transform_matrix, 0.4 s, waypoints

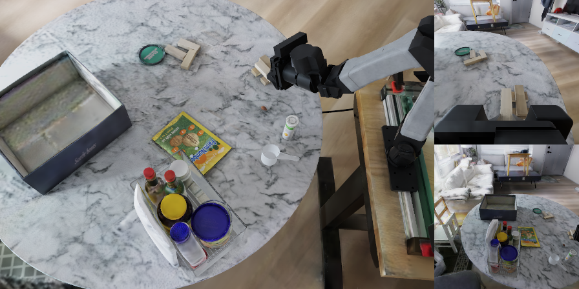R 355 -228 48, 58 -67 -46, -76 -64 -1, 21. Camera 468 454 905, 4 -46 -89, -100 -7 -1
matrix: 0.292 -0.764 0.575 0.355 -0.361 -0.645 -0.673 -0.228 0.886 -0.011 -0.464 0.048; gripper: 0.021

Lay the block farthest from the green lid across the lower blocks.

matrix: 0.298 -0.756 0.583 0.349 -0.357 -0.654 -0.667 -0.229 0.885 -0.009 -0.465 0.043; gripper: 0.015
